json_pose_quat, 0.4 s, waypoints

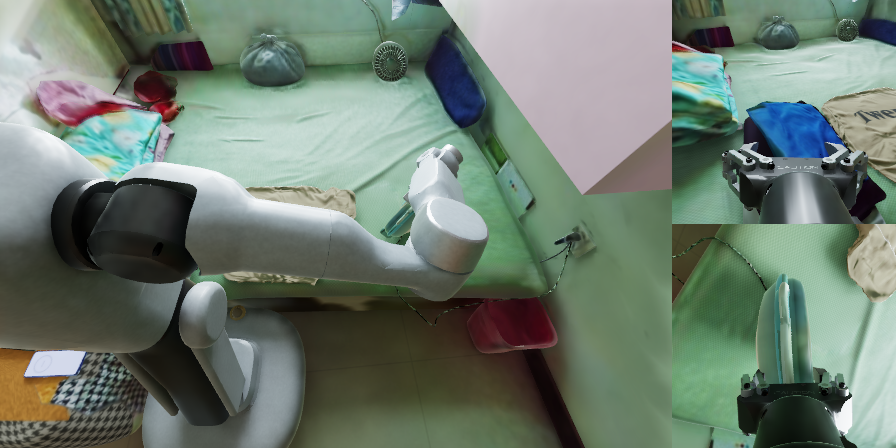R 422 -698 201, 39 -16 -91, 72 66 20, 66. L 307 317 202, 79 -24 -57, -29 -96 0, 101. Camera -171 -405 958, 55 0 -84, 0 -100 0
{"right": {"position": [0.422, -0.698, 0.201], "rotation": [0.216, 0.412, 0.885, 0.011], "gripper": 0.066}, "left": {"position": [0.307, 0.317, 0.202], "rotation": [0.070, 0.875, -0.130, 0.461], "gripper": 0.101}}

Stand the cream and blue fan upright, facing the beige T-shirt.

{"right": {"position": [0.383, -0.664, 0.208], "rotation": [0.217, 0.296, 0.930, 0.036], "gripper": 0.025}}
